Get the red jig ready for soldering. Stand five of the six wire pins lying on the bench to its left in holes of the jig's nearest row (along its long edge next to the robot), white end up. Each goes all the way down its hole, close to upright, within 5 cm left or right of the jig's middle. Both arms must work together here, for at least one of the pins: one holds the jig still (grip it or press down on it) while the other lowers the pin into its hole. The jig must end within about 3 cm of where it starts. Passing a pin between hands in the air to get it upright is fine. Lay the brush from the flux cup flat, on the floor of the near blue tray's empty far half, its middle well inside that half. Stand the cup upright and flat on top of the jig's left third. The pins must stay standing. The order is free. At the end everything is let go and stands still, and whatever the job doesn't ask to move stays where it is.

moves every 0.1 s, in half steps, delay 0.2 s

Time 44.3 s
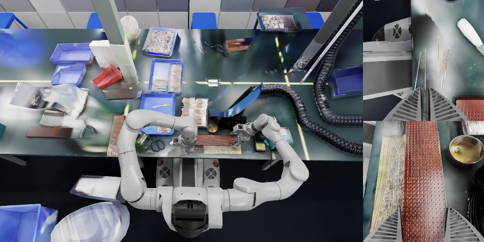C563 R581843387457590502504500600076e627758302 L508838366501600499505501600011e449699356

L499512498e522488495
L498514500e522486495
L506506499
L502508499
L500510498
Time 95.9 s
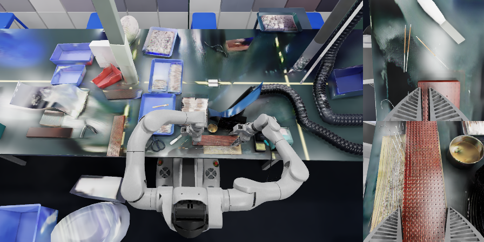C563 R581843387457590502504500600076e627758302 L520840384499600499505501600010e467702354

L512502494
L508502494
L503500495500500500495
L501500496500500500495e505492495
L499500496500500500495e505492495
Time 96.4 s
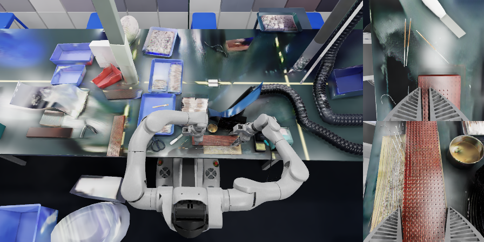C563 R581843387457590502504500600076e627758302 L522840384499600500505500600006e468702354

hold
hold
hold
L500500500500500500508
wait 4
L490498508500484500514
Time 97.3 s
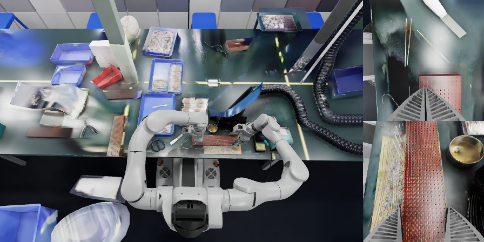C563 R581843387457590502504500600076e627758302 L522840383499600500506500600000e468702354

L478496515500466500513
L470494522500460500508
L468496521500460500500
L468496521500460500500e491498502
L468494521500460502500e499492498
L476488533502460500500
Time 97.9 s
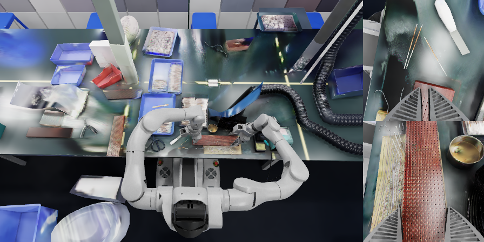C563 R581843387457590502504500600076e627758302 L516840386500600498473502596011e464703355

L473492529500460500500
L465494525500460502500
L468494523501460502500e494490499
L481496518502476500500e501486496
L492502519502488499500
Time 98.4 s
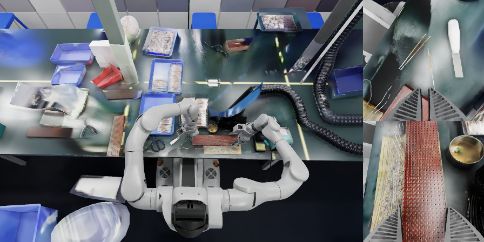C563 R581843387457590502504500600076e627758302 L509838391500600498440502580011e463703355

L493510511500488498500
L494510509500490500500
L497512505
L500514502
L498514500
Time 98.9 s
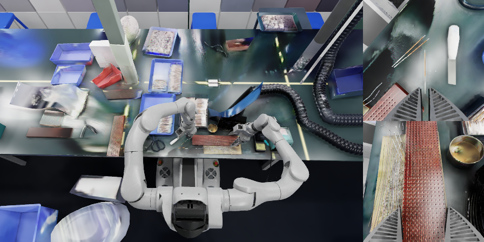C563 R581843387457590502504500600076e627758302 L507839394500600499434501575011e463703355

L498512501
L497512503
L497514503
L497512503e509500498
L498508501e509496498
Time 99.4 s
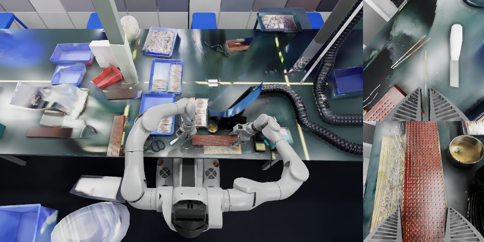C563 R581843387457590502504500600076e627758302 L507842394500600498433501575011e463704356

L503500503
hold
hold
hold
hold
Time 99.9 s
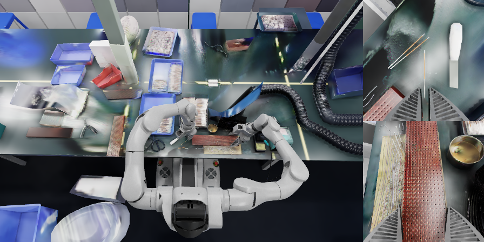C563 R581843387457590502504500600076e627758302 L507843394500600499434501575011e465705356

L500504500
L500508500
L500510502
L500510502
L497510503
L497508505
L497506505
L497504503
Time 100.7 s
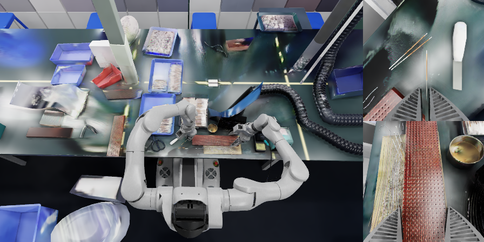C563 R581843387457590502504500600076e627758302 L508845394500600498433502575011e465706356

L497504503
L497504503
L497502503
L497502503
L497502503
L497502503
L497502503
L497502503
L497502503
L497502503
L497502503
L497502503
L497502503
L497502503
L495502505502500500495
L495502505502500500495
L497502503502502500495
L495502505
L495502503
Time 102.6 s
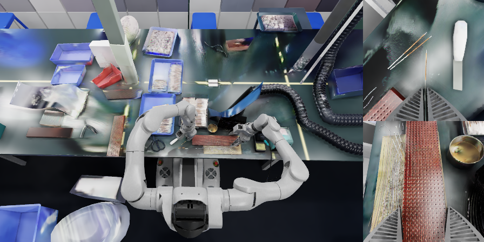C563 R581843387457590502504500600076e627758302 L508846394501600499433501575000e465706356

L495502503
L497502503
L497502503
L495502503
L495502503
L497502503
L497502503
L495502503
L495502503
L495502503
L497502503
L497502503
L495502503
L495502503
L497502503
L497502503
L495492503
L495484503
L497470503
L500462500
L500474498
L500488498
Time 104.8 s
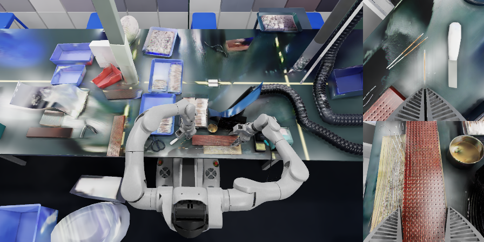C563 R581843387457590502504500600076e627758302 L507841395500600500434501575000e464704355

L501496496
L501498496
L501498496
L501498496
L501498496
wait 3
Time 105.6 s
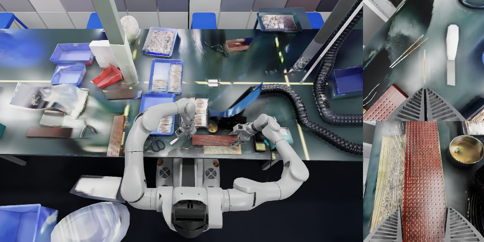C563 R581843387457590502504500600076e627758302 L507840395500600499434501575000e464702355

L506500499500508500500
L511500496500518500500
L513502497500522500500
L514502495500522502500
L512502494500524502500
L513502497500524500500
L514504495500522500500
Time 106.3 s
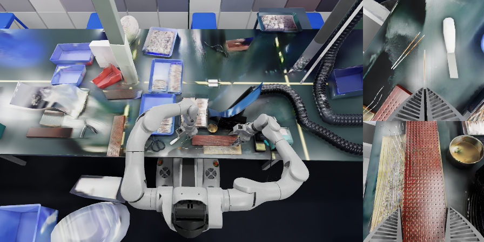C563 R581843387457590502504500600076e627758302 L510840394500600500449500586000e466702354

L514504495500522500500e523492491
L514502495500524500500e525490489
L516498502502524500500
L516500500500524500500
L515502499500524500500
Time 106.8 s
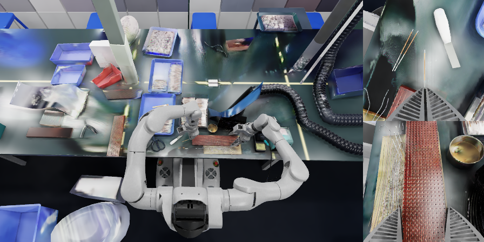C563 R581843387457590502504500600076e627758302 L513840393500600499467501594000e470701353

L515502499500522500500
L515502499502522500500
L515502499502524500500
L513502499500524500500
L513500499500524500500
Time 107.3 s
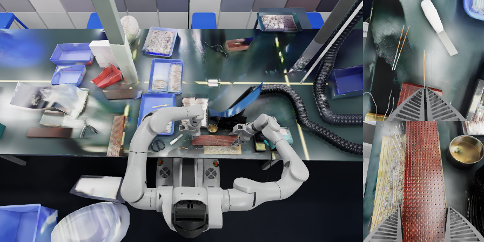C563 R581843387457590502504500600076e627758302 L517840392499600499486501599000e473700351

L515500499500524500500
L513502499500520498500
L511504498502516499500e497504503
L504504501502510500508
L500504498498504500508
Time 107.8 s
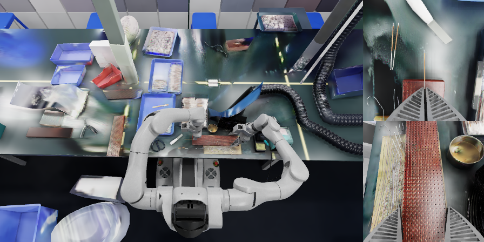C563 R581843387457590502504500600076e627758302 L520840392500600500504500600000e475699350

L498502500500500502507
L499502504
hold
hold
L504502501
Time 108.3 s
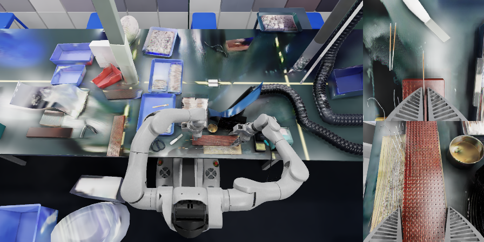C563 R581843387457590502504500600076e627758302 L520840391499600499505501600005e475700350

L508502502
L510502500
L511502498
L505500497500500500495
L503500497500500500495e493504504
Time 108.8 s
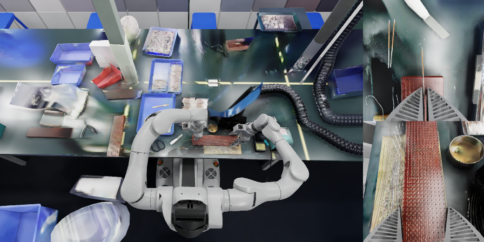C563 R581843387457590502504500600076e627758302 L522840392499600500505500600005e476700350

hold
L496502499
hold
L498500501500502500508
hold
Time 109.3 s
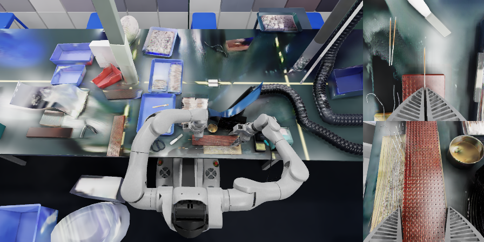C563 R581843387457590502504500600076e627758302 L522840391499600499505501600000e475701351

hold
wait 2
L505474503505492487505
L508448508510484474500
L513444505512480468500
L522452503512478466500
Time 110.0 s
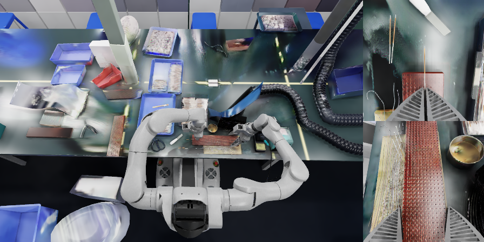C563 R581843387457590502504500600076e627758302 L524836391508600503501497600000e467698352

L527458498510478465500
L526460496510480465500
L526462494512480466500
L527464492512480466500
L525468489510480465500e407538495
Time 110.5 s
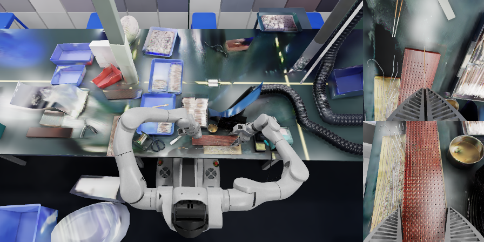C563 R581843387457590502504500600076e627758302 L530825392535592519481487597000e440695353

L526470487508478465500e411550494
L524478485510478465500
L524480485510480465500
L523486481510480465500
L523488481510480467500
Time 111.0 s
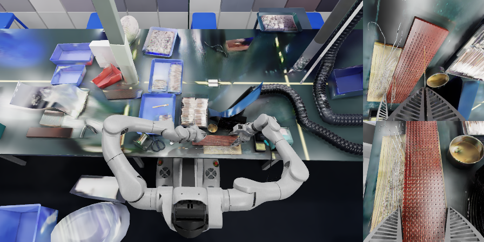C563 R581843387457590502504500600076e627758302 L537817390556574537460486590000e421706352

L525496473508480467500
L524500475508480465500
L525506471508480467500
L526510469508480467500
L527514465505482468500e514628493
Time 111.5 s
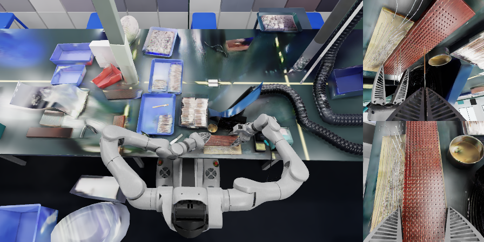C563 R581843387457590502504500600076e627758302 L543813387566550556440490580000e415727352

L519520470504484474500e516616485
L514520477503488480500
L509522486500494490500
L505520495
L502514499
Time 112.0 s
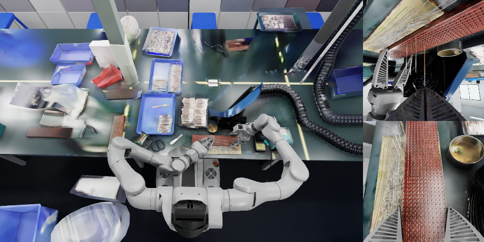C563 R581843387457590502504500600076e627758302 L547815381568532566431499572000e418750350

L502510500e498520491
L502512500e496522489
L498518500
L500512502
L500506502
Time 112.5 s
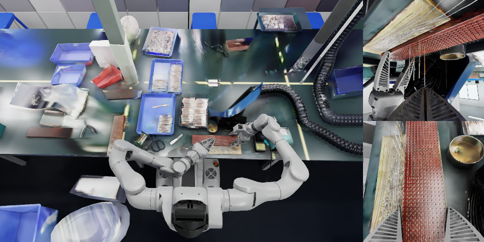C563 R581843387457590502504500600076e627758302 L548818381568532566430500572000e419754349

L500506500
L500504500
hold
Le497510495
Le497510495
L498506500
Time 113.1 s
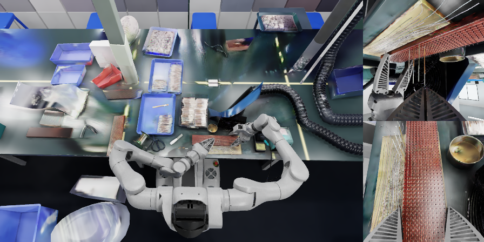C563 R581843387457590502504500600076e627758302 L548818381568532566430499572000e419755349

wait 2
L498502500
L498504500
L499504498
L500504500
L500504502
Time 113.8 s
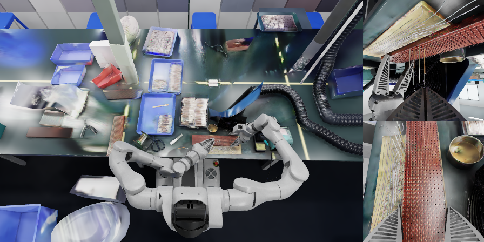C563 R581843387457590502504500600076e627758302 L548819380568532566431499572000e418756348

Le494512492
L500502500e494512490
L497506497
hold
hold
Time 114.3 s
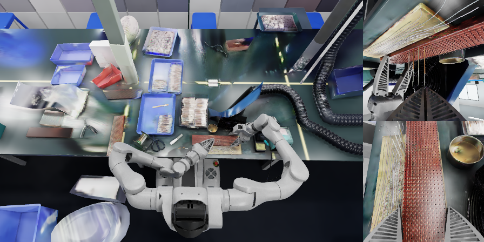C563 R581843387457590502504500600076e627758302 L548820381568532566430499572000e417757347

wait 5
L502500500
hold
L500502500
hold
L500504500
hold
hold
Le496510493
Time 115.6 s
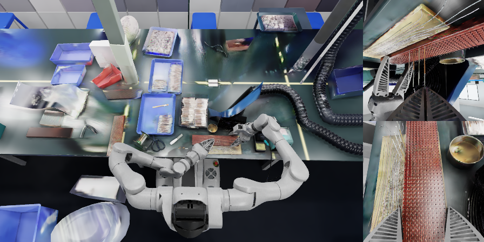C563 R581843387457590502504500600076e627758302 L548820381568532566430499572000e417758347

L500502500e496512493
L496508499
L500502500
L500502500
L500504500
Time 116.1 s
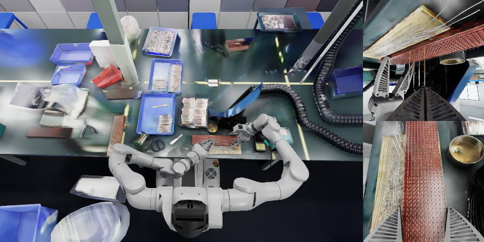C563 R581843387457590502504500600076e627758302 L548821381568532566430499572000e417759346

L500506500
hold
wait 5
L501502502
L500504502
L500504500
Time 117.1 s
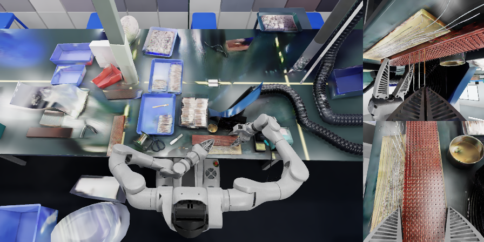C563 R581843387457590502504500600076e627758302 L548822381568532566430499572000e417760346

L500504500
L500504500500500498514
L500502500500500498508
hold
hold
